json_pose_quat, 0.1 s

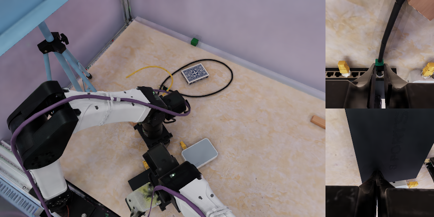R 207 42 39, 4 18 -98, 47 87 17, 0. L 273 133 26, -1 0 -100, 88 -48 -1, 12. Camera 65 -2 762, 41 24 -88, 50 -86 0
{"right": {"position": [0.207, 0.042, 0.039], "rotation": [0.004, -0.243, -0.966, -0.090], "gripper": 0.000}, "left": {"position": [0.273, 0.133, 0.026], "rotation": [0.004, -0.860, -0.509, 0.003], "gripper": 0.012}}

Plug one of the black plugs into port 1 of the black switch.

{"right": {"position": [0.205, 0.039, 0.027], "rotation": [0.011, -0.251, -0.964, -0.087]}, "left": {"position": [0.272, 0.131, 0.025], "rotation": [0.002, -0.860, -0.510, 0.008], "gripper": 0.000}}
